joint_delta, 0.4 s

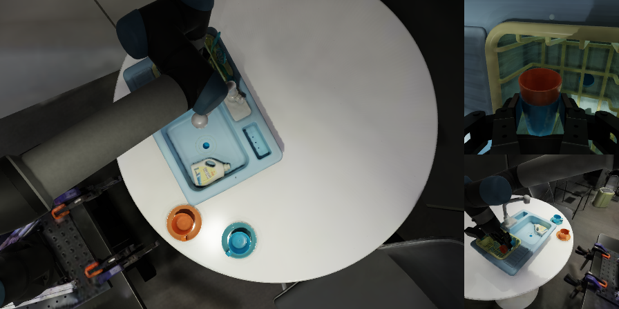R joints -173 -50 75 -92 -96 -80, 608 187 101, -37 -15 -92, 93 -5 -36, 37. Camera 583 -101 995, 3 6 -100, 84 -54 -1

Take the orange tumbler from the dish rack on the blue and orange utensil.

R427426470575653365463
